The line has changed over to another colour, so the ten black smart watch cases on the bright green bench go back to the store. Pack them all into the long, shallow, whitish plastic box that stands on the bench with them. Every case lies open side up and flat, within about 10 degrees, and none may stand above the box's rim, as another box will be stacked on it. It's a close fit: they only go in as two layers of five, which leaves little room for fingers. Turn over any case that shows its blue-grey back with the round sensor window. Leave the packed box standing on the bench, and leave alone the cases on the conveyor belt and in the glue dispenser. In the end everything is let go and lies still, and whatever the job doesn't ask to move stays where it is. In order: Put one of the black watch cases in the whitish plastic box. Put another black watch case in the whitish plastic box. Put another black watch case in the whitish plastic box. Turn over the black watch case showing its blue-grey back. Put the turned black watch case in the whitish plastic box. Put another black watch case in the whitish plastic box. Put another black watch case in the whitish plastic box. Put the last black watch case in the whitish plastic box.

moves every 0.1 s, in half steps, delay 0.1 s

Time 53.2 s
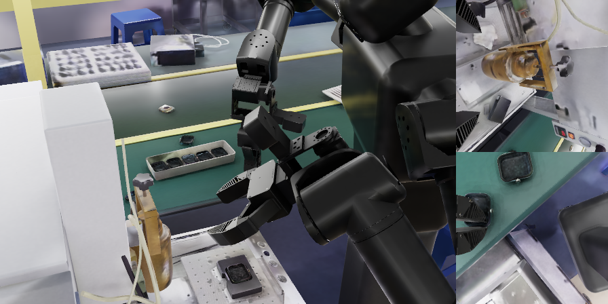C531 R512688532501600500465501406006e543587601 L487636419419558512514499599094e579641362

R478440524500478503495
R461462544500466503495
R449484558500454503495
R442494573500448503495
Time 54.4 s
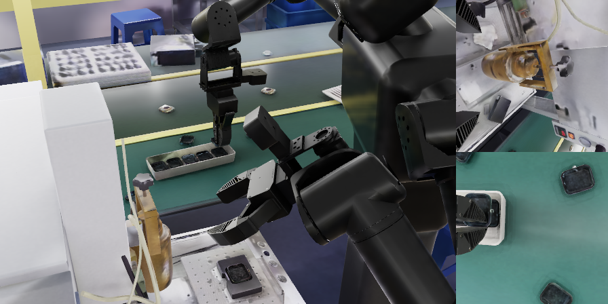C531 R493681560500600500544500410006e539580599 L487636419419558512514499599094e579641362

hold
hold
R502510499499494498495
R502520499499490498495
R503524500500492500495
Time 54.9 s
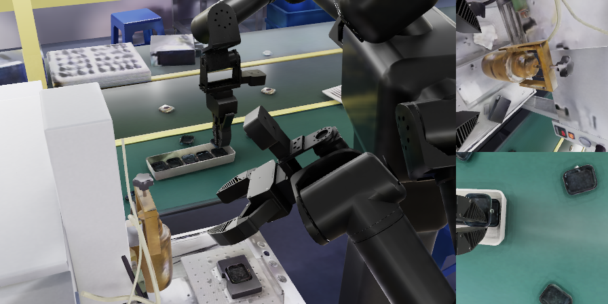C531 R493683560500600500547500412006e539580598 L487636419419558512514499599094e579641362

R502524499
R502520499
R502514499
R502508499500500500514
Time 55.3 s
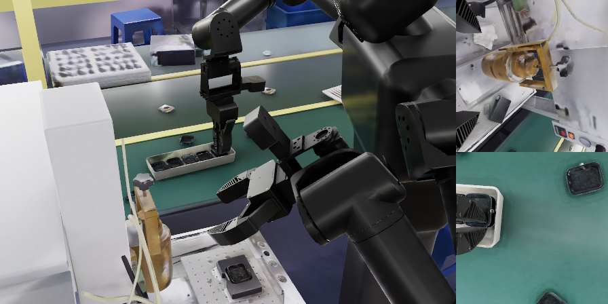C531 R493687560500600500549500413006e538582598 L487636419419558512514499599094e579641362

R500504500500500500507
R500494500
R500486500
R498472501
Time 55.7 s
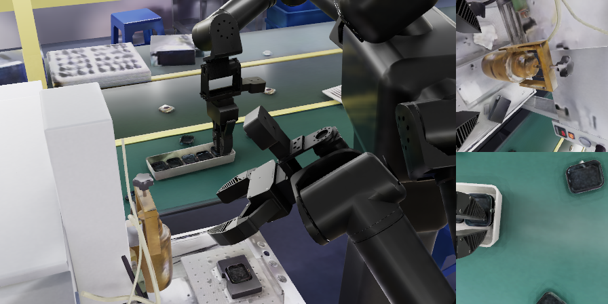C531 R493687559500600500549500413013e538582598 L487636419419558512514499599094e579641362

R495460504500502500500
R468464521498520501500
R441474541500536503500
R421486561501548502514
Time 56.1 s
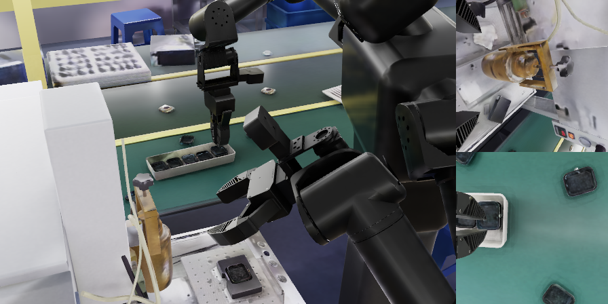C531 R490680562501600499540499409013e538580598 L487636419419558512514499599094e579641362

R411496571501556502514
R412504576503558500510
R418510574503556500500
R441520554503540500500
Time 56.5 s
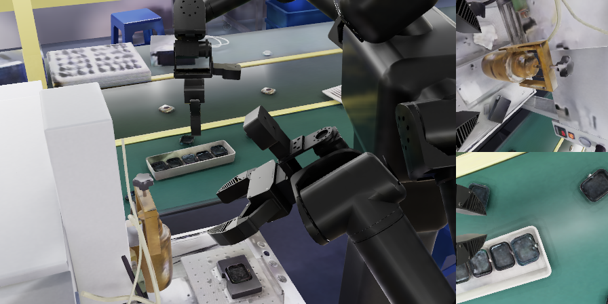C531 R472680574500600499502499400025e531579593 L487636419419558512514499599094e579641362

R468528537502524499500
R488520514502510499500
R496506508
hold
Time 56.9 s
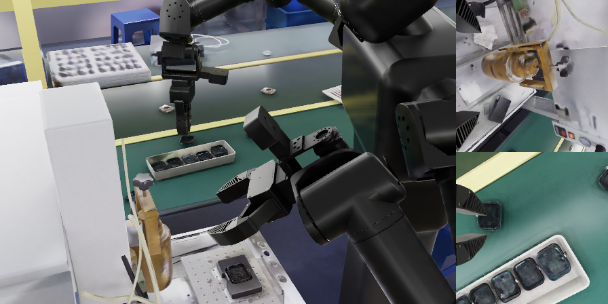C531 R466683581500600500487500401025e526581589 L487636419419558512514499599094e579641362

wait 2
R501512494500502500492
R503524490500506500492
R507532490499506498494
R505532494
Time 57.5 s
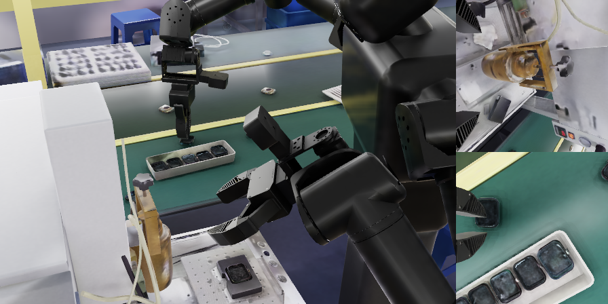C531 R466686579499600500484500401019e526582589 L487636419419558512514499599094e579641362

R503524498
R501516502
R500508503500502500482
R498504501500502500482
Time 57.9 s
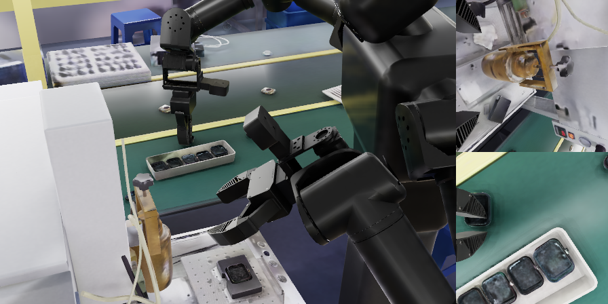C531 R466691579500600500483500401015e525584589 L487636419419558512514499599094e579641362

R498502501500500500490
hold
R500480500
R500458500
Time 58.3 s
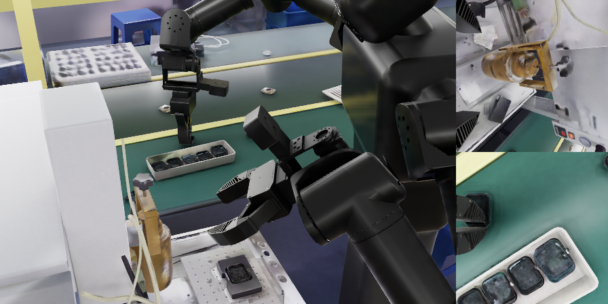C531 R467690579500600500483500401006e525584589 L487636419419558512514499599094e579641362

R508442484500490503496
R517440470501478502496
R537460440500458500496
R547482420498444501496
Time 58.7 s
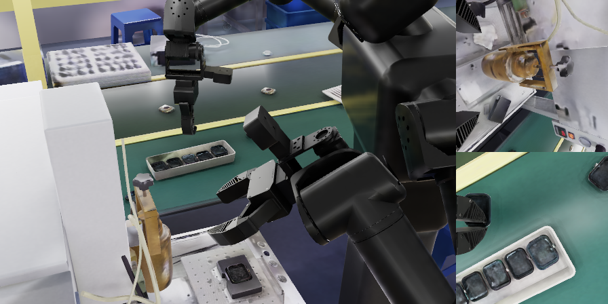C531 R470681575500600501495501400006e529579591 L487636419419558512514499599094e579641362

R557496410497440500496
R554498412497442500496
R541504437497458500496
R526510461500474500496
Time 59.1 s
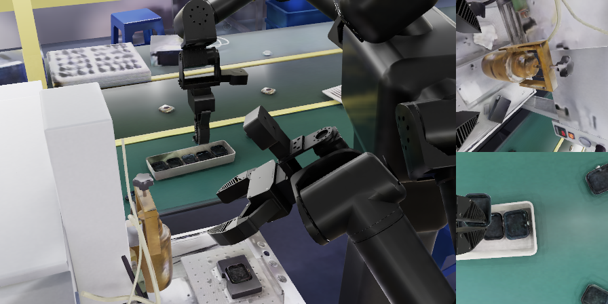C531 R480680559500600500534500406006e530578592 L487636419419558512514499599094e579641362

R513508480500488500496
R506502491
hold
hold
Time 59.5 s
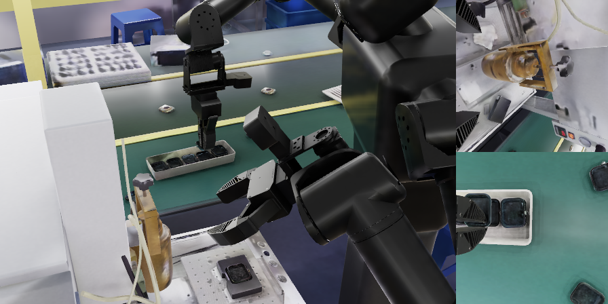C531 R483681555500600500542500409006e530578592 L487636419419558512514499599094e579641362

hold
R500516500
R500534500
R503534500
R503526500
R500512500500500500514
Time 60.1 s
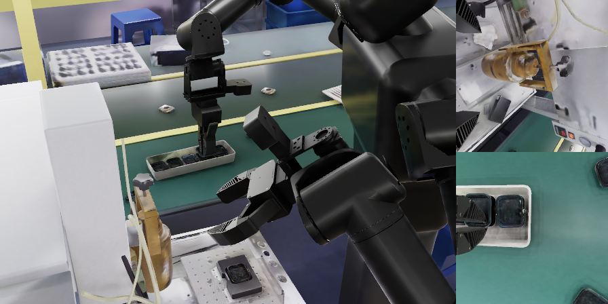C531 R483686555500600500542500409006e529580591 L487636419419558512514499599094e579641362

R501504502500500500507
R500494500
R500486500
R500472500500502500500
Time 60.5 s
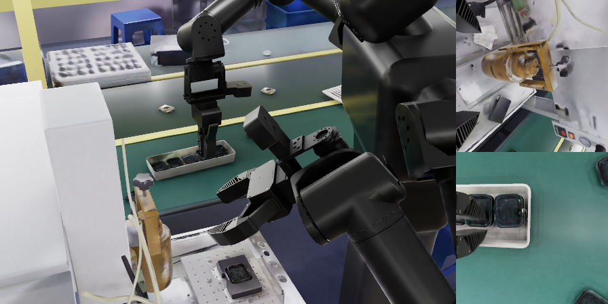C531 R483687555500600500542500409012e529580592 L487636419419558512514499599094e579641362

R500460500
R518466497500524500500
R534474495500548500500
R552490499502566499514
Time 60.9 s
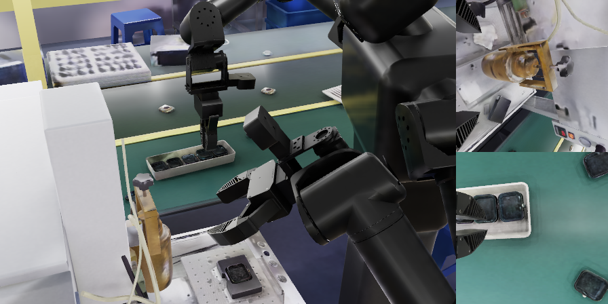C531 R485680554499600500529500404012e534579594 L487636419419558512514499599094e579641362

R560498493500576500514
R569502489499578498511
R569500486496578498500
R566500485497574500500
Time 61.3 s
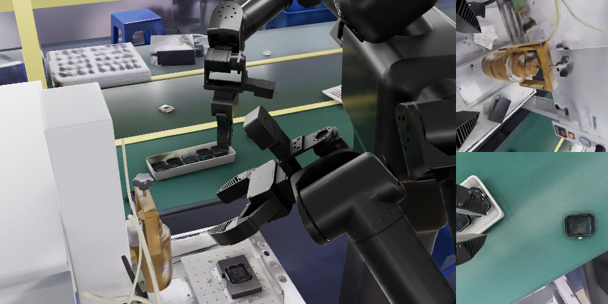C531 R497679553500600501472501404025e551586604 L487636419419558512514499599094e579641362

R565500484497572500500
R563498481497570500500
R561498482497568500500
R558500484499564498500
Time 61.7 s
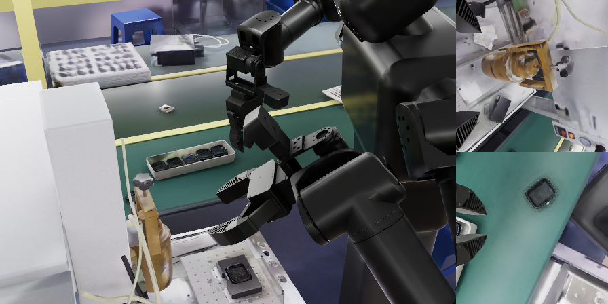C531 R508679552499600501425500434026e570596608 L487636419419558512514499599094e579641362

R556500485499560498500
R552500486499554498500
R552502486499552498500
R546504488499548498500
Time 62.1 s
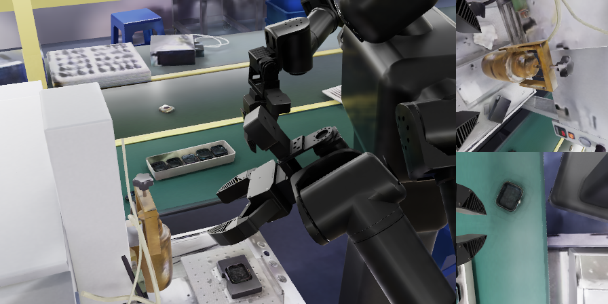C531 R519679550499600501403500475026e575600608 L487636419419558512514499599094e579641362

R543504488499546498500
R528504491500534500500
R518504494501520502500
R509504498501512502500
